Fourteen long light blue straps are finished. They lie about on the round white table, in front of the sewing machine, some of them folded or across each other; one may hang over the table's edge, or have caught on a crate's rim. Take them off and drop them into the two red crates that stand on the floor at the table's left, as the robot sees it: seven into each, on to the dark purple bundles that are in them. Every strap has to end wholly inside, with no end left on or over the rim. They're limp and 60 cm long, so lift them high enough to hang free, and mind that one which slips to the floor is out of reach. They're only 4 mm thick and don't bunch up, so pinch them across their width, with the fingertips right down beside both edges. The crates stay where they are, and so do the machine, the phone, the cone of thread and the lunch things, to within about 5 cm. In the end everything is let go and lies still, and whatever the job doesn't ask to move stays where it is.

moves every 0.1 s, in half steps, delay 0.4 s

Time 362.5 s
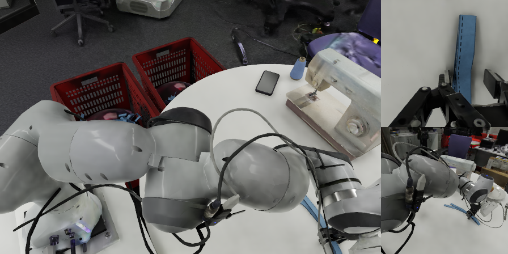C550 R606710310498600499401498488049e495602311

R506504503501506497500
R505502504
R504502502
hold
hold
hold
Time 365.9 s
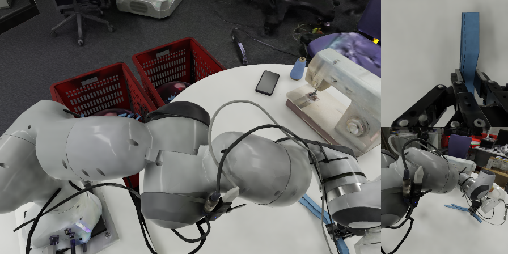C550 R610702311502600500400502491020e494597311

R431310571501500506490
R419326587500500507490
R406352611500500507490
R397370628497502506490
R387394643497502506490
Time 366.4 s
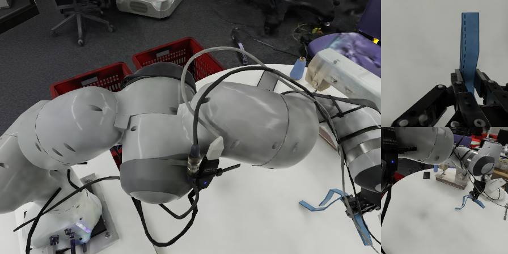C550 R608668318503600500401503490020e488577314

R383408648497502506490
R387428639
R393440626
R409454598
R425462577
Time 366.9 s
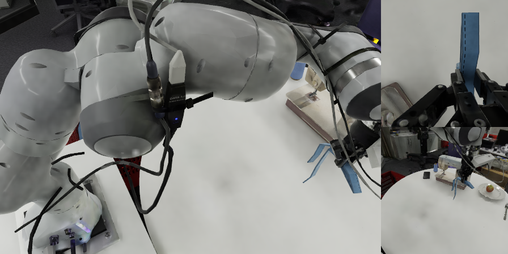C550 R595642341502600502400502490020e477559321

R446470550
R462476534
R475480517
R484482509
R490484506
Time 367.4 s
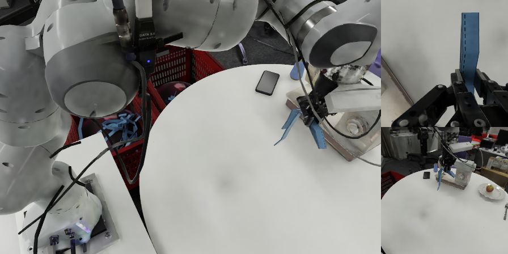C550 R580634364500600501400500491020e467549327

R491482505
R492482507
R492482507
R493484504
R493488504
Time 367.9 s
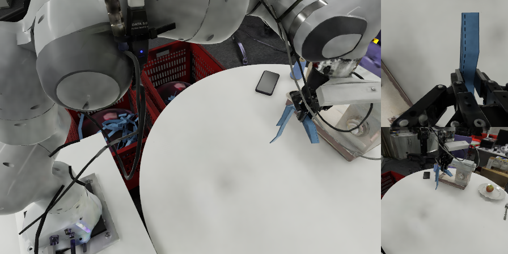C550 R577634366499600500400499491020e464548328

R494494501
hold
hold
hold
hold
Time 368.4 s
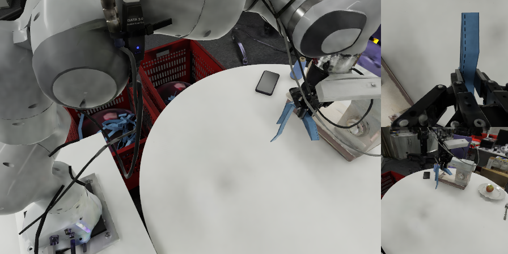C550 R576631367500600500400500491020e464547329

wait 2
R491502519
R479502543503500498490
R457500581508500498490
R440498612509500495490
R425496640509502492490
R413496656509502492490
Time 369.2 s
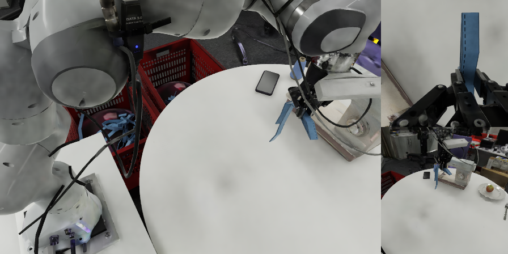C550 R575631368499600500400499491020e463546329

R406496664509502492490
R405496663511502491490
R409496661511504491490
R411498660513504490490
R413498660514504492490
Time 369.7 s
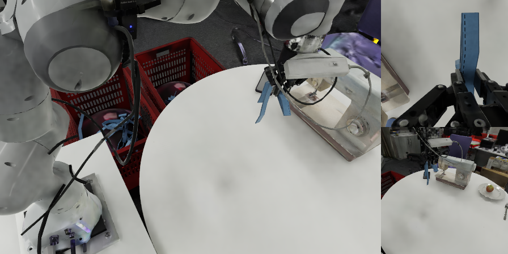C550 R562632392499600507400499492020e458544333

R414498662514504492490
R415496664514504492490
R416496665514504492490
R418498669515504494490
R421500674515502494490
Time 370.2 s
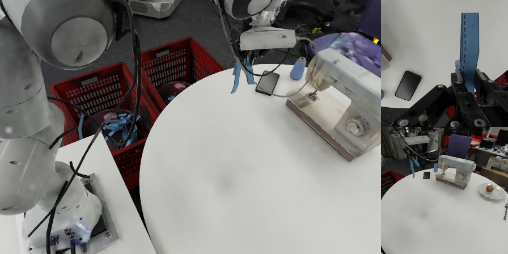C550 R543632425501599515400502493020e452541340

R427504675514502492490
R431504682516502491490
R434504687517502493490
R434504692517502493490
R437514693515502494490
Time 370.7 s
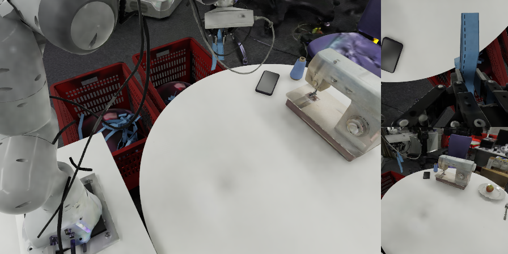C550 R523631455504597523400505496020e450542347

R440522693515502494490
R443544694518502494490
R445562695518502494490
R452590686517504493490
R458610680517504493490
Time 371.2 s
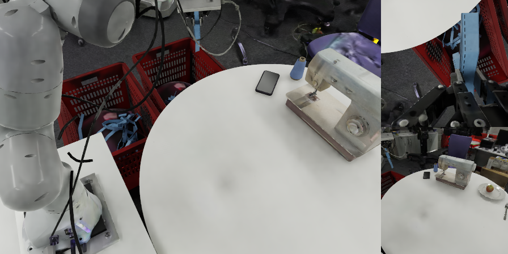C550 R504631487507595531400508498020e452549359

R467636668516504491490
R476652656516502491490
R486670638517502490490
R494680624517502490490
R503674603516502488490
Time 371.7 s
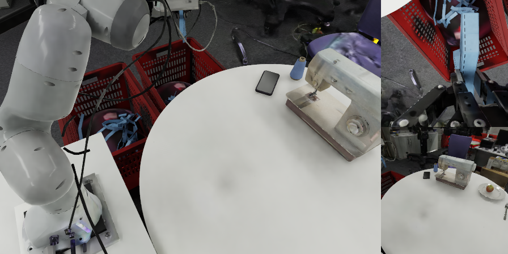C550 R490643517508592539400508501020e454564378

R507664586516502488490
R509632571513502487490
R508606560513500487490
R509572550512500488490
R507552543509498488490
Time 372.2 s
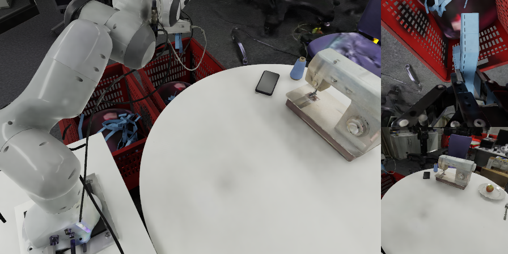C550 R484674535509588546400509504020e452589394

R506532534506498487530
R505522527506496487530
R502516522505496488530
R501514518503496489522
R499514514502496487514
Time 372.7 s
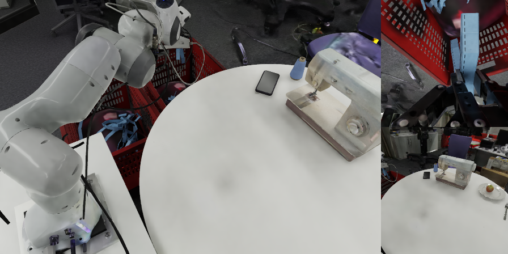C550 R485691541511586550401509506020e450607400

R497514511500494488505
R496516509500494488500
R498516508500494488500
R498514508499496491500
R499510505501496495500
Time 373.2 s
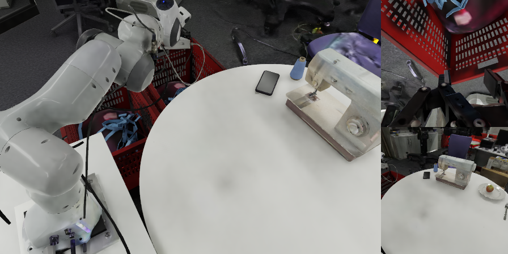C550 R485692543512585552401509507049e449612400

R500504504
R504500502
R504496500
R502496499
hold
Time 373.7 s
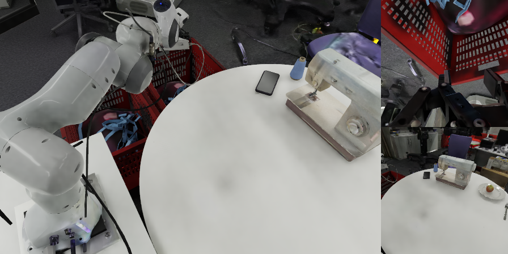C550 R485694545514584552401513505049e447614401

hold
hold
hold
hold
hold
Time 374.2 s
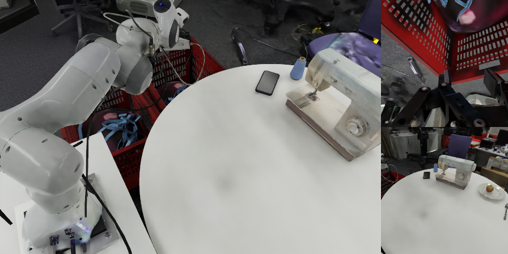C550 R485694545515584553401514505049e447615401

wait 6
R495482487494502501538
R490466476489504504538
R483436455477508509535
R478412434468512512526
R470388413458516515518
R462374397453518519509
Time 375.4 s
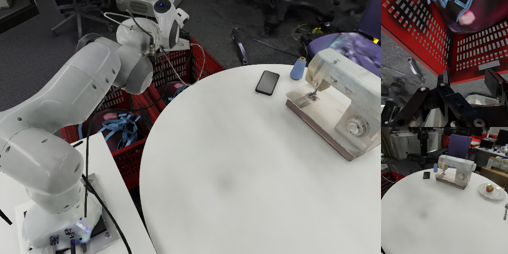C550 R485694545514584552401514505056e447613401

R457368388449518521500
R455368385449518521500
R459382394454518520500
R462394408459518517500
R468418430467516515500
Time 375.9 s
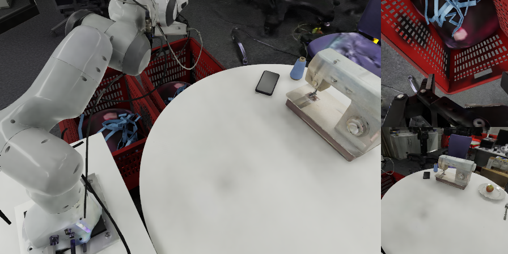C550 R482676534511593534401509508087e448595398

R473434451474514511500
R478456474482512508500
R480472486488510507500
R486486499494510506500e489528516
R489498509498508504500
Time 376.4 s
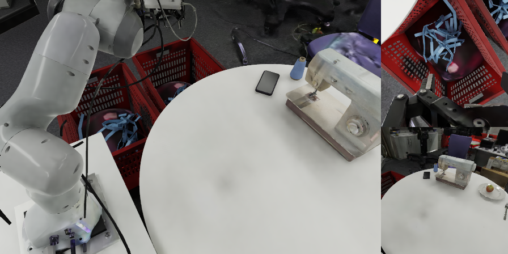C550 R476654516503600506401502513087e445581395

R493504511499508503500
R494506513501508502500
R493506511501508502500
R491504512501508502500
R495500512e492524514
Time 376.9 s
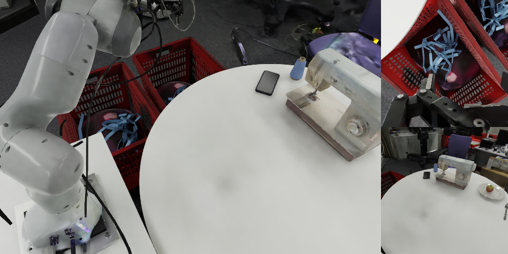C550 R474649511501600500401501515087e444581395

R501492513
R504486511
R507486508
R505490504
R503496501
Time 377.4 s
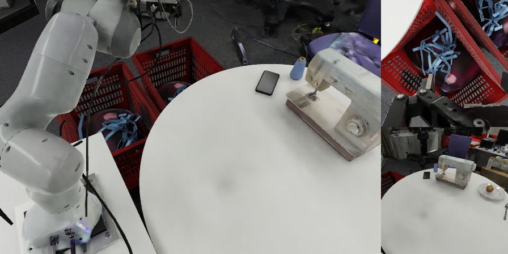C550 R473651512500600499402500518087e443583396

hold
hold
hold
hold
hold
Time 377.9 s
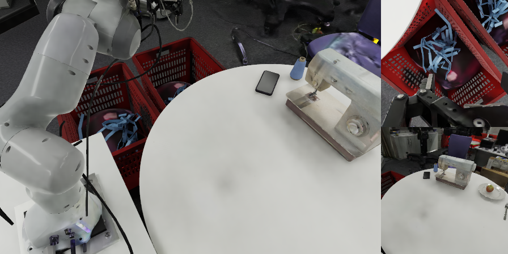C550 R473649513500600500402500519087e443584397

hold
hold
hold
hold
hold
